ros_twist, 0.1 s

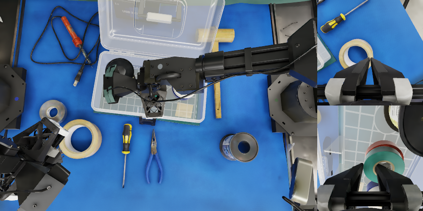R 10 -9 44, 1 -1 -100, 100 6 1, 20. L -171 199 175, -16 -25 -95, -82 57 -1, 0. Camera -136 3 669, 19 -5 -98, 1 -100 5

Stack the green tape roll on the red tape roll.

right_twist: {linear: {x: 0.000, y: 0.000, z: 0.000}, angular: {x: 0.01, y: 0.02, z: 0.01}}
right_gripper: {position: 0.045}
left_twist: {linear: {x: 0.000, y: 0.000, z: 0.000}, angular: {x: 0.00, y: 0.00, z: 0.00}}
left_gripper: {position: 0.000}
